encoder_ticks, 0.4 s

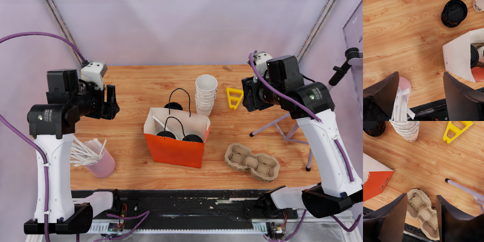R joints 22 77 104 -71 0 0, 280 -193 341, 67 27 -70, 38 -93 1, 37. L joints 0 67 100 -74 13 8, 250 268 358, 73 -23 -64, -26 -96 4, 60. Camera -166 22 945, 52 2 -85, 0 -100 -2
2300,2921,3228,1238,2048,2046,37,2046,2806,3181,1211,2199,2137,60

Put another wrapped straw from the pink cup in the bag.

2300,2921,3228,1238,2048,2046,36,2123,2765,3173,1152,2125,2106,60
